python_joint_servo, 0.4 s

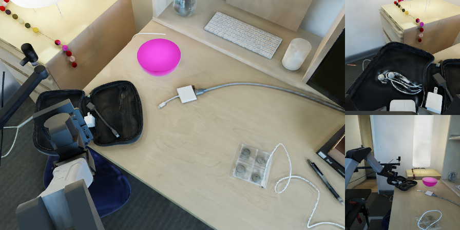R joints 55 127 73 24 -5 -3, 310 469 38, 42 76 -49, 87 -49 0, 54. Camera 152 23 774, 43 26 -87, 51 -86 0
arm.servo_j([0.963, 2.211, 1.278, 0.417, -0.089, -0.045])
arm.gripper.move(0.054)

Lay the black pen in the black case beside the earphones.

arm.servo_j([0.889, 2.002, 1.256, 0.227, -0.038, -0.014])
arm.gripper.move(0.055)
